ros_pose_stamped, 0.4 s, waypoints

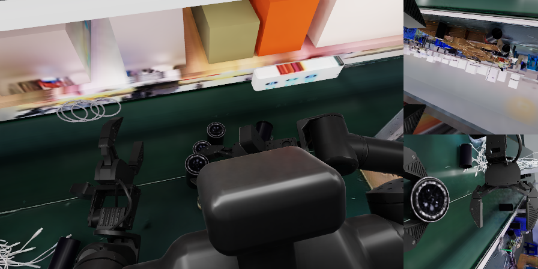R 291 36 189, 22 84 -50, 96 -28 -4, 61. L 425 185 258, 95 -32 -2, 11 25 96, 108. Camera -16 87 863, 52 -11 -85, -21 -98 0
right_pose: {position: {x: 0.2906, y: 0.0362, z: 0.1888}, orientation: {x: -0.697, y: -0.512, z: -0.391, w: 0.315}}
right_gripper: {position: 0.0606}
left_pose: {position: {x: 0.4248, y: 0.1849, z: 0.2576}, orientation: {x: 0.520, y: 0.490, z: 0.325, w: 0.619}}
left_gripper: {position: 0.1078}

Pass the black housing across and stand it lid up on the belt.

right_pose: {position: {x: 0.3965, y: 0.1063, z: 0.1388}, orientation: {x: -0.762, y: -0.392, z: -0.425, w: 0.292}}
right_gripper: {position: 0.0197}
